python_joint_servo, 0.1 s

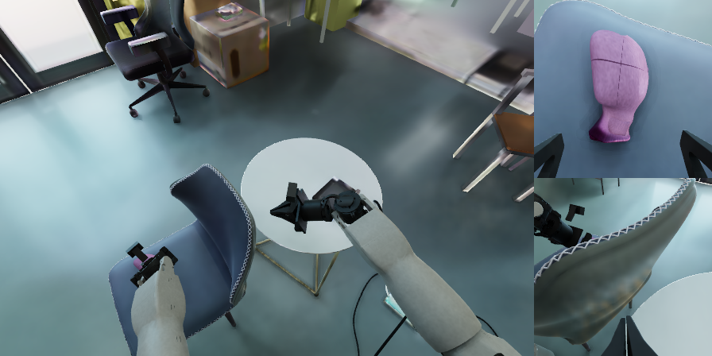R joints -11 -22 30 92 -5 -16 53, 528 36 805, 18 89 -43, 98 -20 0, 1. L joints -6 -5 23 -82 30 37 -37, 446 439 562, 30 40 -87, 79 -61 0, 89. Torso joints -300. Base. Camera 160 58 1469, 59 0 -80, 0 -100 0
right.servo_j([-0.189, -0.392, 0.532, 1.599, -0.079, -0.278, 0.920])
right.gripper.move(0.001)
left.servo_j([-0.099, -0.086, 0.395, -1.431, 0.520, 0.639, -0.638])
left.gripper.move(0.089)
torso.move(-0.300)
base.move(0.000, 0.000, 0.000)

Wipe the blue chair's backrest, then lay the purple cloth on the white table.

right.gripper.move(0.002)
left.servo_j([-0.099, -0.086, 0.395, -1.435, 0.520, 0.639, -0.638])
torso.move(-0.303)
